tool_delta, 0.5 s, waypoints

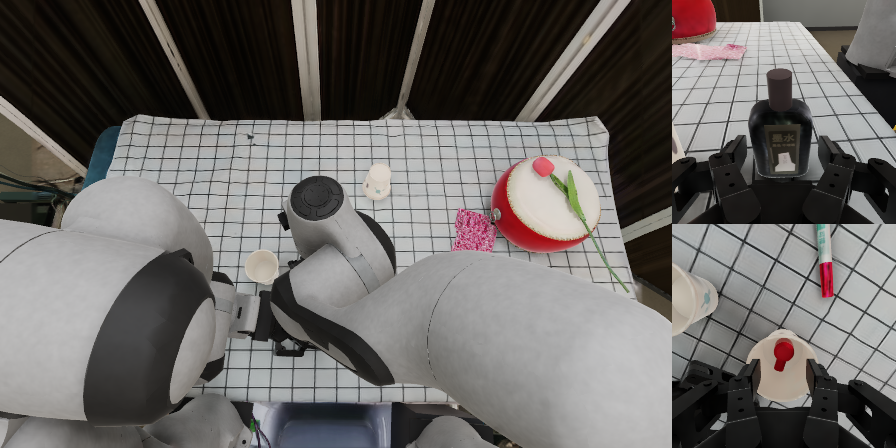R -20 745 194, 0 100 0, 87 0 49, 42. L -27 815 69, 90 43 -9, -10 1 -99, 64. Camera 853, 1 94 35, 100 -1 0

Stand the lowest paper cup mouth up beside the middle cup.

R503514441508494536540 L532501469501499500499
